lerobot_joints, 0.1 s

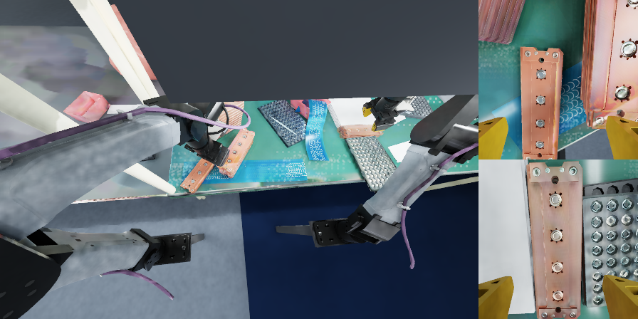R joints -27 133 120 -71 13 64, 408 -559 90, -2 -25 -97, -100 3 2, 68. L joints -33 93 68 -51 -1 -2, 282 129 112, 20 -11 -97, -52 -85 -1, 77. Camera 44 71 557, 42 -8 -90, -8 -100 5
{"right_j1.pos": -26.8, "right_j2.pos": 133.5, "right_j3.pos": 119.9, "right_j4.pos": -70.9, "right_j5.pos": 13.2, "right_j6.pos": 64.0, "right_grip.pos": 74, "left_j1.pos": -33.3, "left_j2.pos": 92.7, "left_j3.pos": 67.6, "left_j4.pos": -51.3, "left_j5.pos": -1.2, "left_j6.pos": -1.5, "left_grip.pos": 83}

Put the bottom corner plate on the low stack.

{"right_j1.pos": -26.8, "right_j2.pos": 133.5, "right_j3.pos": 119.9, "right_j4.pos": -70.9, "right_j5.pos": 13.2, "right_j6.pos": 64.0, "right_grip.pos": 75, "left_j1.pos": -30.4, "left_j2.pos": 86.9, "left_j3.pos": 62.5, "left_j4.pos": -48.4, "left_j5.pos": 0.8, "left_j6.pos": 4.1, "left_grip.pos": 82}
